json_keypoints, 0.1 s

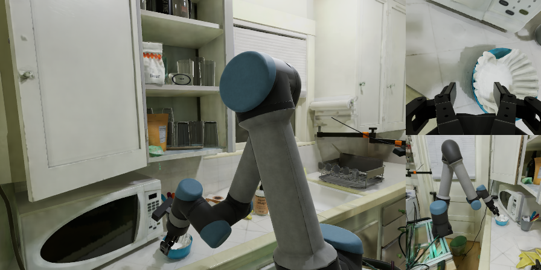R 486 -73 71, 43 -29 -85, -14 -96 26, 50. Camera 93 556 526, 38 -92 -9, -93 -37 -3
{"arm": {"points": [434.2, -38.4, 173.0, 490.9, -39.5, 61.6, 481.3, -106.9, 79.5]}}

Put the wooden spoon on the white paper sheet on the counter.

{"arm": {"points": [426.9, -33.3, 186.0, 483.6, -34.4, 74.5, 473.9, -102.0, 92.6]}}
